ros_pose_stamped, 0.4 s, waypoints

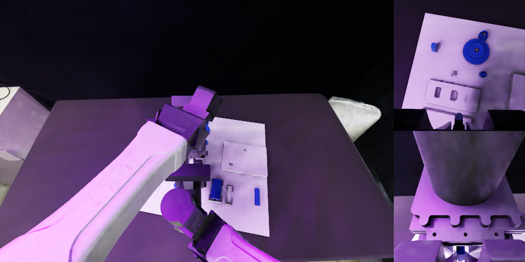R 401 -1 78, 98 -9 -16, -9 -100 1, 9. L 412 -3 93, 44 -2 -90, -8 -100 -2, 22. Camera 210 -1 554, 52 -5 -85, -9 -100 0
right_pose: {position: {x: 0.4007, y: -0.0013, z: 0.0782}, orientation: {x: 0.761, y: -0.031, z: 0.647, w: 0.031}}
right_gripper: {position: 0.0095}
left_pose: {position: {x: 0.4117, y: -0.0034, z: 0.0928}, orientation: {x: 0.974, y: -0.042, z: 0.224, w: 0.002}}
left_gripper: {position: 0.0223}

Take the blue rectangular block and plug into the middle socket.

right_pose: {position: {x: 0.4007, y: -0.0013, z: 0.0782}, orientation: {x: 0.761, y: -0.032, z: 0.648, w: 0.031}}
right_gripper: {position: 0.0000}
left_pose: {position: {x: 0.4192, y: -0.0038, z: 0.0913}, orientation: {x: 0.971, y: -0.044, z: 0.233, w: 0.012}}
left_gripper: {position: 0.0235}
